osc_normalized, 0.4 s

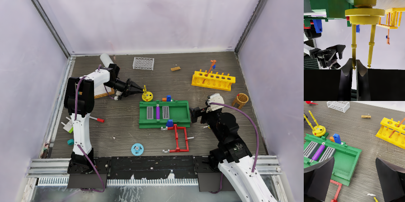R 225 -224 202, 93 34 -17, 34 -94 0, 79. L 369 51 115, -17 -87 -47, 98 -21 2, 6. Camera -171 -29 950, 50 2 -87, -1 -100 -3

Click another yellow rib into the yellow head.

[0.000, 0.000, 0.000, 0.000, 0.000, 0.000, -0.81, -0.011, 0.009, -0.062, 0.033, 0.007, 0.001, 1.00]
